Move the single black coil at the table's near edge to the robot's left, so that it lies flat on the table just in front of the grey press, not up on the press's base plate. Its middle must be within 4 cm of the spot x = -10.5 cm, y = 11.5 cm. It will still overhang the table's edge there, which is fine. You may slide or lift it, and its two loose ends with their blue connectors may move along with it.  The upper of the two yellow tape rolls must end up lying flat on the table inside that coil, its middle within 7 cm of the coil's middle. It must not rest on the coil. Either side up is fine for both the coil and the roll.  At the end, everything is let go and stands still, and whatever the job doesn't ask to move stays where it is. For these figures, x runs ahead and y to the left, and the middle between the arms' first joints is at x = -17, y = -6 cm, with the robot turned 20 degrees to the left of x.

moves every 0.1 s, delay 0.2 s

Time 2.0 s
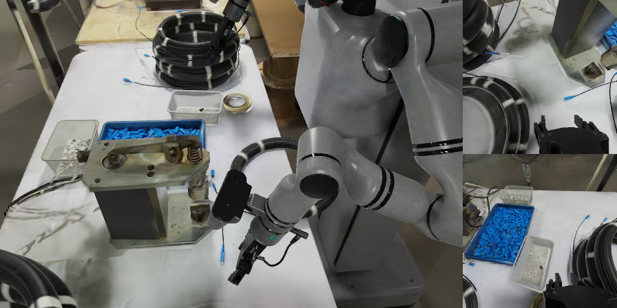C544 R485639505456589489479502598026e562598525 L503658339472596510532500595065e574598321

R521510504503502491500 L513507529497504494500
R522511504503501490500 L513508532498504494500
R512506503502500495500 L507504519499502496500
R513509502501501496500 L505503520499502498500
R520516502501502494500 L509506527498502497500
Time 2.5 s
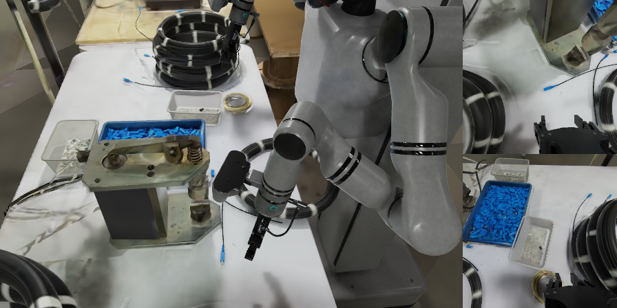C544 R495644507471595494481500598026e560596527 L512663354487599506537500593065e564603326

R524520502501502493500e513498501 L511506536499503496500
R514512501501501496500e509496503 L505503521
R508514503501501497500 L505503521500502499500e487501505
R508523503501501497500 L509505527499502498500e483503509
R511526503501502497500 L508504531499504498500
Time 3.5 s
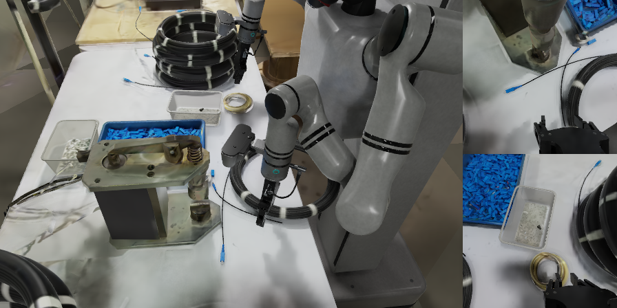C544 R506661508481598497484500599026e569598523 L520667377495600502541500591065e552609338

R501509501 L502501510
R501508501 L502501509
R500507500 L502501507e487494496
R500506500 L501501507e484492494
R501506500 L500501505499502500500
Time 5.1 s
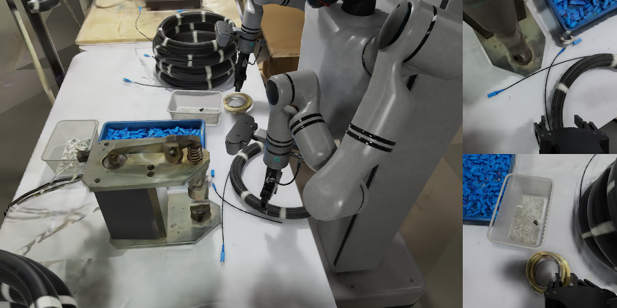C544 R506670509483598498489500599026e571601520 L522670386496600501544501590065e542606339

R499505501500507500500 L499506502e493495495
R499504500500505500500 L498504500
R498504499500505500500 L498504500
R498505500500507500500 L498505501
R499503499499505500500 L499504501
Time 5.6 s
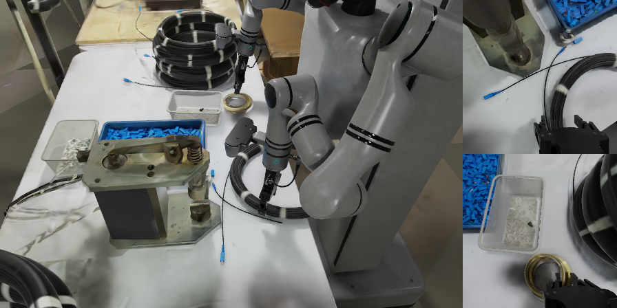C544 R506672510483599500499499600026e570602517 L522672387497600502544500590065e541605338

R499504499 L500505501
R499506500 L500506501
R500505500 L500505500
R500505500 L500505500
R500506500 L500507500
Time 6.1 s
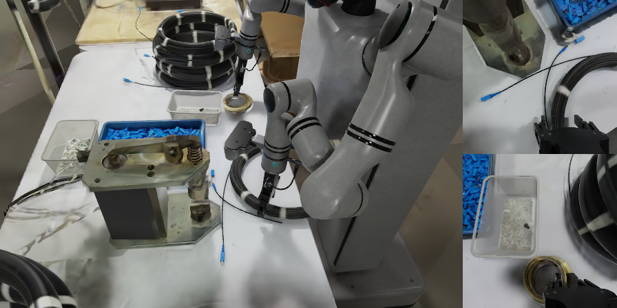C544 R506674510483599500503500600026e570604516 L522675387496600501544500590065e542605338

R500505500 L500506500
R500504500 L500504500
R500504499 L500504500
R500505499 L500504500
R500505500 L500504500
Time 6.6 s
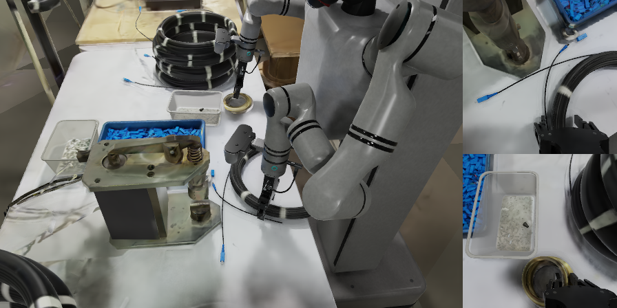C544 R505676510483599500503500600026e571604515 L522677387496600501544500590065e542606338

R500504500 L500505500
R500500500 L500500500
L500500500
hold
R500498500
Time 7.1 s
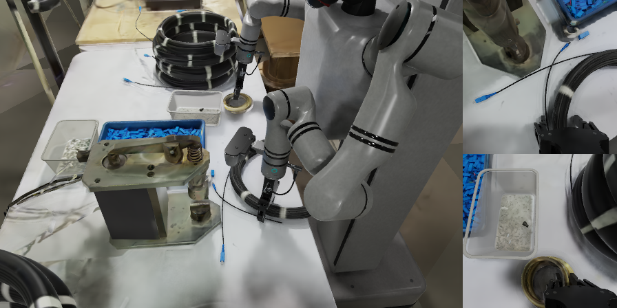C544 R505678510483599500503500600025e571604514 L522678387496600501544500590065e543606338

R501497500
R500498500
hold
hold
hold
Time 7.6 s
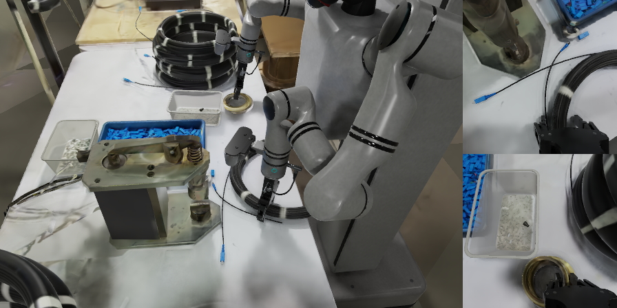C544 R506677510483599500503500600025e571604514 L522679387496600501544500590065e543606338

R500500500500500500475 L500500500500500500460
R500501500500500500475 L500500500500500500460
R500502500500500500487 L500500500500500500460
R500502500500500500493 L500500500500500500465
R500502500500500500493 L501500501500500500472
R500501500500500500493 L501500501500500500472
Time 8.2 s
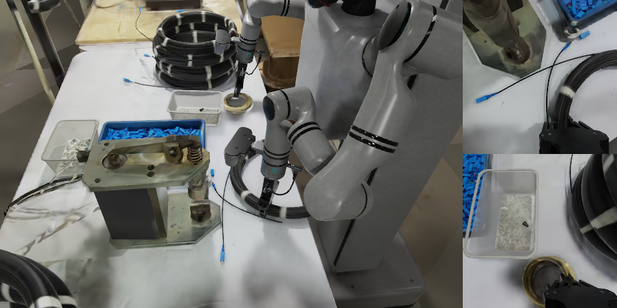C544 R506677510483599500504500600008e571604515 L522679387496600501543501590028e543606338

R507489495500498500493 L500500497500500500472
R514477490500497500493 L500500493
R512484494 L500500493
R510490487501493500493 L500500491
R511488475501487500493 L500500488
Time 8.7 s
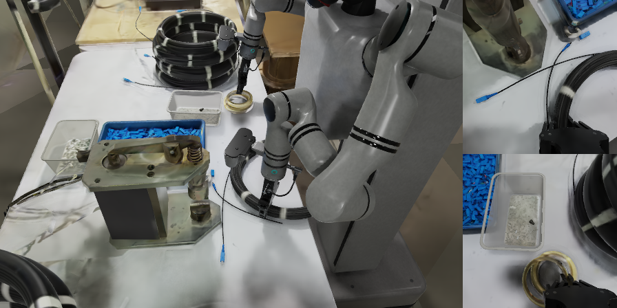C544 R509672507483599500501501600008e573603515 L522679386496600502543500590028e544605336

R508490477500489500493 L500500488
R503495477500488500493 L499500485
R500497468500484500493 L499500481
R498498476500489501493 L499500485
R496498477500489501493 L499500485
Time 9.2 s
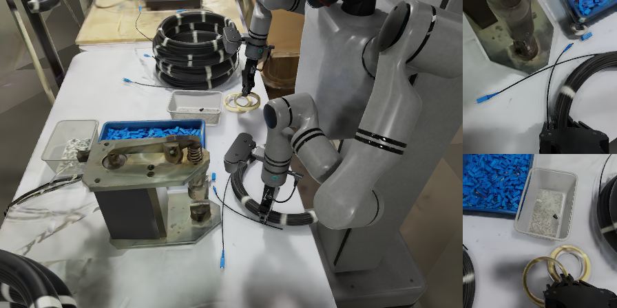C544 R512668495484599497480500598008e572603515 L521679381496600502544500590028e546604332

R496498470500485500493 L499500481
R496497475499489500493 L500500483
R496497476500489501493 L500500484
R496498469500485501493 L499500481
R495498474499489501493 L499500483
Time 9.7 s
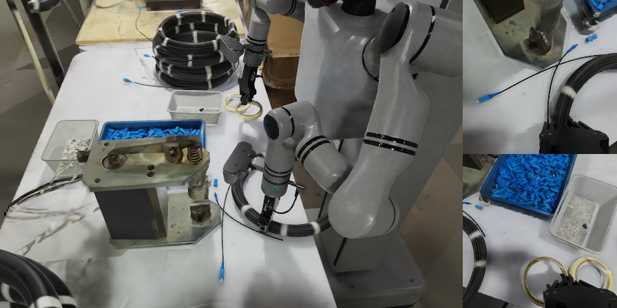C544 R511667482485599493458500591008e563606513 L521679374496600502544500590027e549600326

R495498476500489500493 L500500484
R496498469501485500493 L499500481
R495498474500488501493 L499500483
R496498477500489501493 L499500484
R496498476500488500493 L499500484
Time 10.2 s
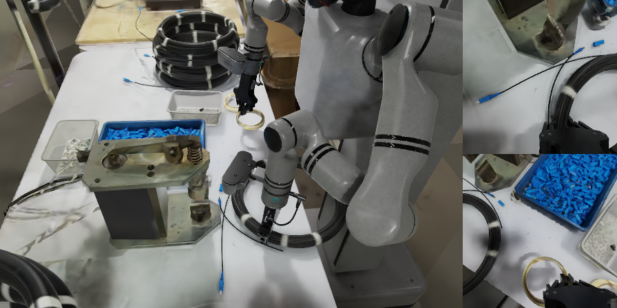C544 R509666467486599490438500579008e552609509 L520679366496600502544500590027e552596321

R496498474499489500493 L500500483
R498499485500494500493 L500500489
R499499487500494500493e484495502 L500500491
R498499487500494500493e482494503 L499500491
R497499489500493501493 L499500490
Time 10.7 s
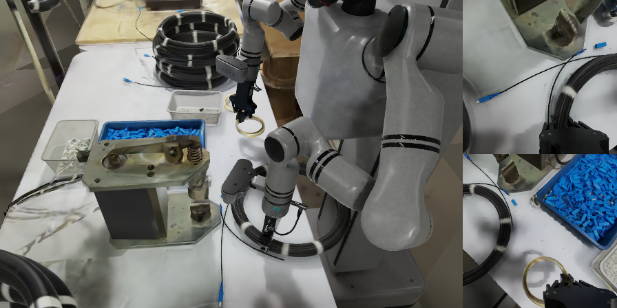C544 R507666458489599488427500569008e544610505 L520679361496600502544500590027e554594317

R498499490500495500493 L499500491
R499499491499496500493 L499500492
R499499491499496500493 L499500492
R499500491500496500493e488495500 L499500492
R500499490500496500493e487495500 L500500492
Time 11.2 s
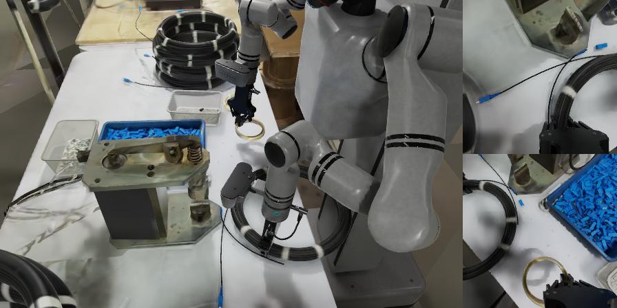C544 R506665454489599487422500562008e538608505 L520679359496600502544500590027e555592316

R498499494500497500493 L500500494
R499500497 L500500495
L499500496
L499500496
L500500497
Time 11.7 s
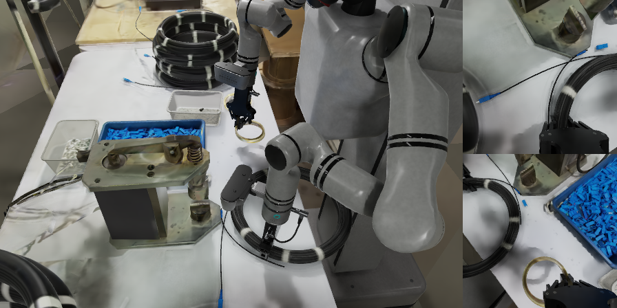C544 R506665452490599487419500559008e534607504 L520679357496600502544500590027e556592315

L500500497
L499500497
L499500497
L499500498
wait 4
R500500485500495500493 L500500499500500500525
R501499470500491500493 L500500499500500500525
R501498463500490501493 L500500501500500500521
R500499476500493501493 L501500505502501500506
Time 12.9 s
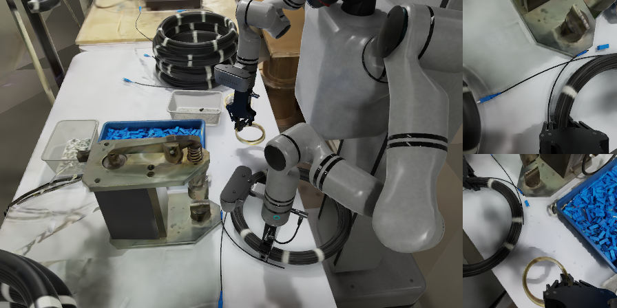C544 R506665445491599486416500554008e531607501 L519679355496600500543502590045e556591315

R500499476500493500493e479491487 L501493504
R501499470500491500493e474488482 L501487501
R500498464500489501493 L500486499
R501499476500493500493 L500490499
R504498474499492500493 L499485495
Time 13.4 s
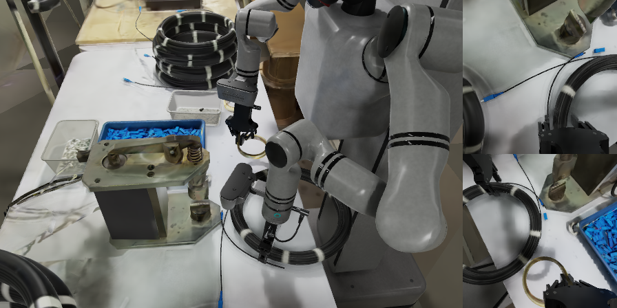C544 R506665430493599485408500540008e521604490 L520675356496600502544500590050e556589314

R504499470500491500493e481487477 L497478491
R506498462500489500493e478482473 L496475488
R502498476500492501493 L498483492
R506498476500493501493 L497486487500500501500
R509499471501491500493 L495483481
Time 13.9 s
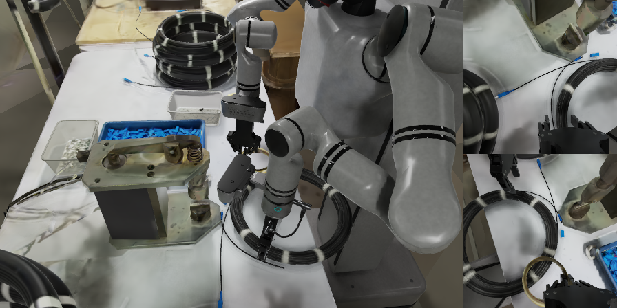C544 R508664417495599484404500527008e514599479 L518666352496600502543500590050e555583310

R511497463499488500493e486480470 L494482475501500501500
R507498476499493500493e484479483 L497489484e512487493
R506500479500493501493 L497492482500499501500
R509503474501491501493 L496491478501500501500
R518503466500489500493 L493490471501499502500
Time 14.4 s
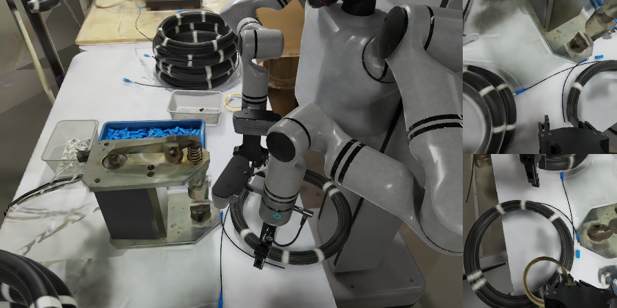C544 R511664402498599484401499511008e509592466 L515658343494600503545500590050e560575306

R513502478500493500493e495483480 L497494481
R509512485500495500493e495485487 L500498493
R502519488500495501493
R504519488500496500493
R506516489500497500493
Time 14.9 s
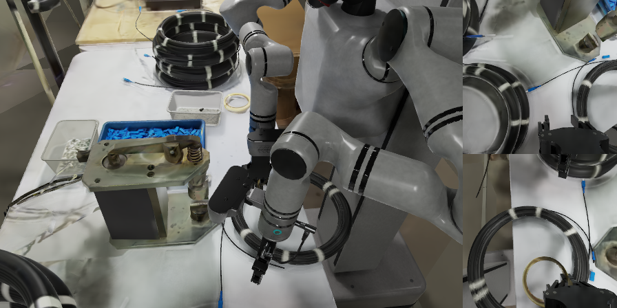C544 R517668391500599483400500498008e509587457 L514656335492600504544500590050e564570304

R504513491500497500493
R503510495
R500509498
R500508500
R500507499
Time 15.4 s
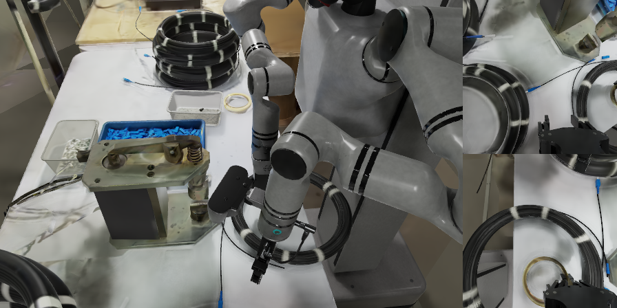C544 R519676387501599483400500493008e509585452 L513656335492600504544500590050e564570304

R500507500e497491495
R500507500e498492495
R497506499
R497504500
hold
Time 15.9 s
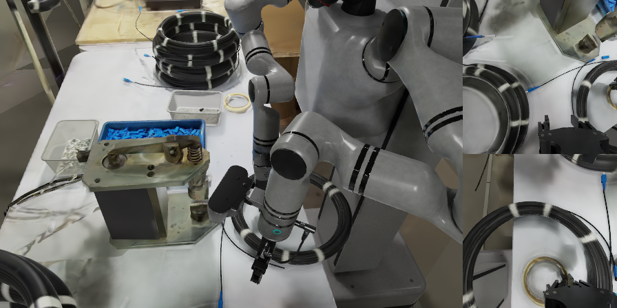C544 R519679386501599483400500493008e509583450 L513656335492600504544500590050e564570304

hold
hold
R500500500500500500519
R500499500500500500519
R500491501500500500514
R500484501e490481498
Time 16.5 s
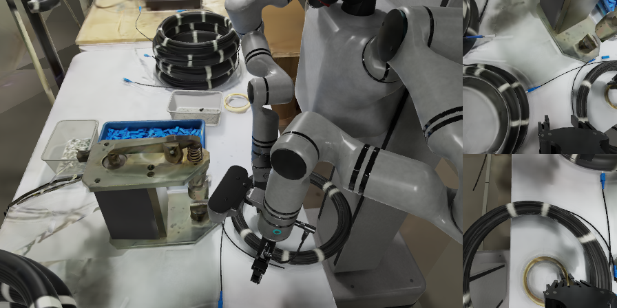C544 R519680386501599483400500493023e508581450 L513656335492600504544500590051e564570304

R496472505e484473502
R494462508
R493460517
R493462524
R493478516
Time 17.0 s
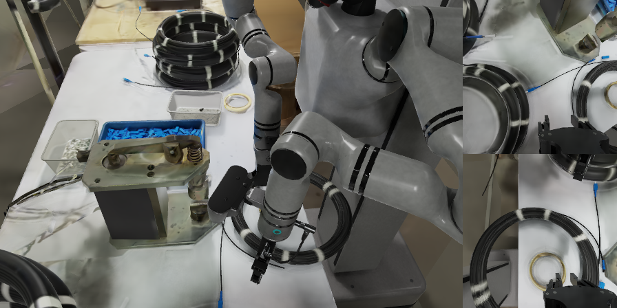C544 R520665390502599483400501493025e503573452 L513656335492600504544500590051e564570304

R494494506
R498499501
R498500501
R498500500
R498499500
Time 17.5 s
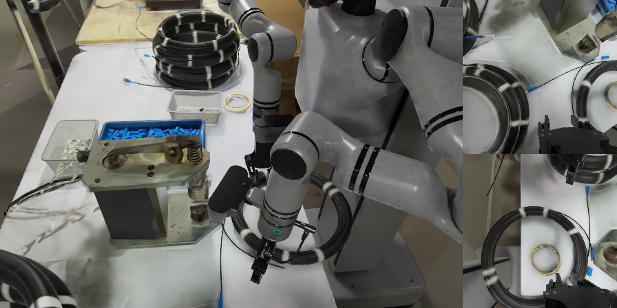C544 R519660394501599483400500493025e500569456 L513656335492600504544500590051e564570304

hold
hold
hold
hold
hold
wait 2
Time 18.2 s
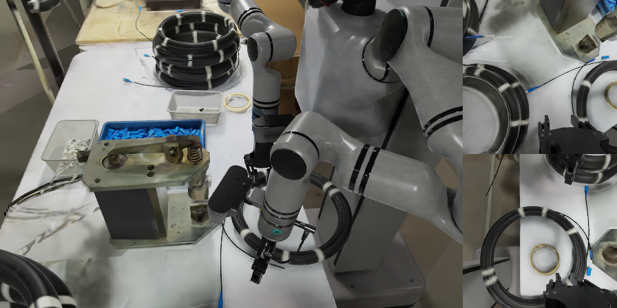C544 R518660394501599483400500493025e500569456 L513656335492600504544500590051e564570304

hold
hold
hold
hold
hold
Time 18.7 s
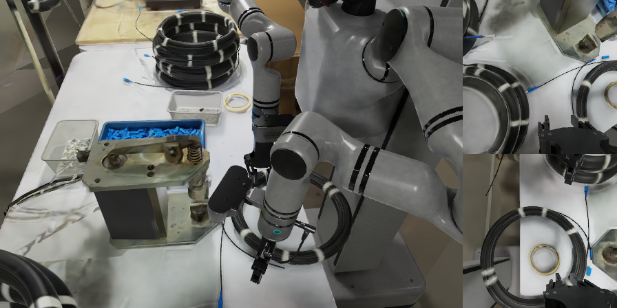C544 R518660394501599483400500493025e500569456 L513656335492600504544500590051e564570304

hold
hold
hold
hold
hold
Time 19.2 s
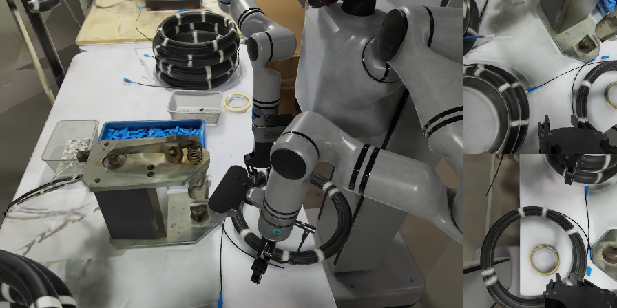C544 R518660394501599483400500493025e500569456 L513656335492600504544500590051e564570304

done
